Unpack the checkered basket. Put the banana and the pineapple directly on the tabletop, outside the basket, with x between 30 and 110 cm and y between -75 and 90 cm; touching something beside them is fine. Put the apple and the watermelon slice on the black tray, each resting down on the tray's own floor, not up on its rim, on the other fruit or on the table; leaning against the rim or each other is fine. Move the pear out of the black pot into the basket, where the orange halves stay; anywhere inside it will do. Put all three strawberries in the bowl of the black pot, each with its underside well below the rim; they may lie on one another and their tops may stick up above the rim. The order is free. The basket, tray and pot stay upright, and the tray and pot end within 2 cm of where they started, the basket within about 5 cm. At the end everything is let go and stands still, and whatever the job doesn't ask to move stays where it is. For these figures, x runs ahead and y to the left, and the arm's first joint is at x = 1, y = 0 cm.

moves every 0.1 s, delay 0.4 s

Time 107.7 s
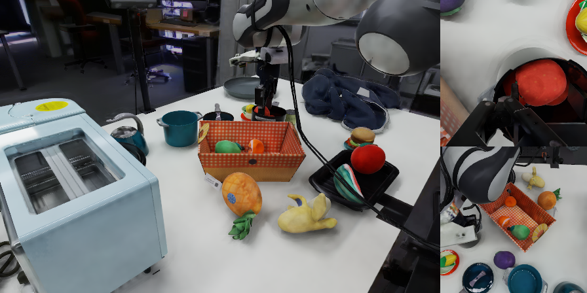C531 R533593457500600500548500588060e565500343

R500462500
R501448498499500500529
R501450497499500500529
R502476499500500499526
R501495500500500499517
R501505500500500499508
R500502500
hold
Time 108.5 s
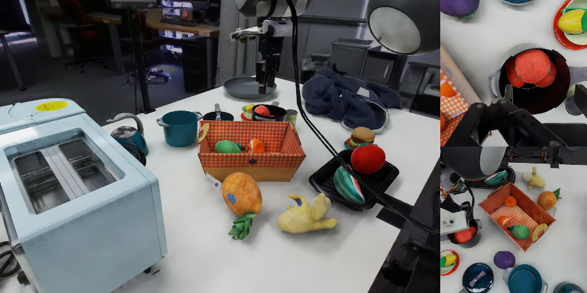C531 R533572457499600500548500588081e567495342

hold
hold
hold
hold
hold
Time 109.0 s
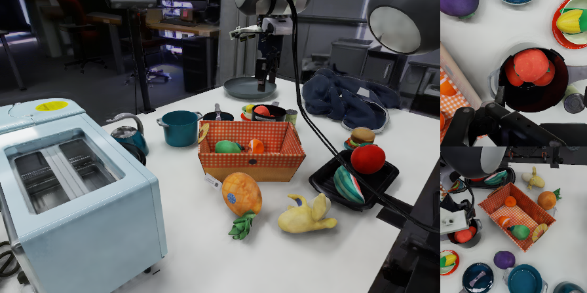C531 R533574457500600500548500588088e567495342

hold
hold
hold
hold
hold
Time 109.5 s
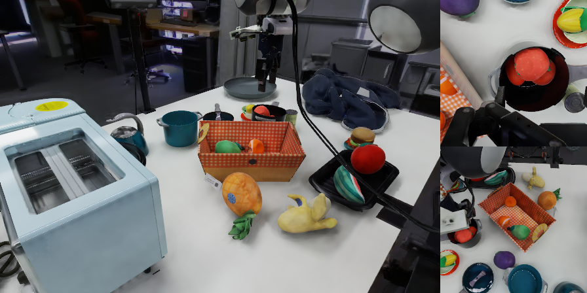C531 R533574457500600500548500588088e567494342

hold
hold
hold
hold
hold
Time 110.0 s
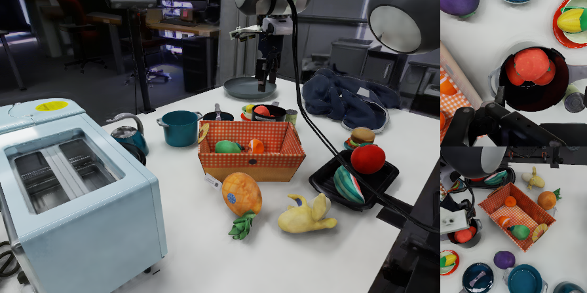C531 R533574457500600500548500588088e567494342

hold
hold
hold
hold
hold
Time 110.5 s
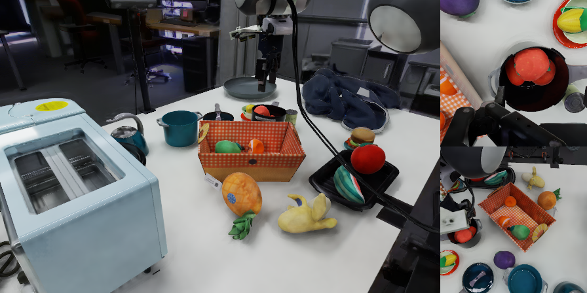C531 R533574457500600500548500588088e567494342

done
